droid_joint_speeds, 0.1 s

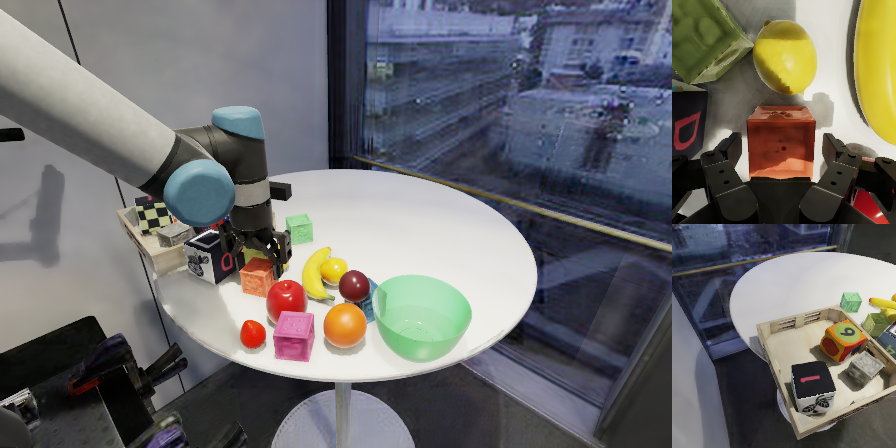R joints -194 -82 128 -137 -90 -41, 455 21 45, 1 0 -100, 44 -90 0, 72. Camera 162 -475 452, 63 61 -48, 70 -72 0

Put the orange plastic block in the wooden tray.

[0.00, 0.01, 0.00, -0.01, 0.00, -0.01, 0.21]
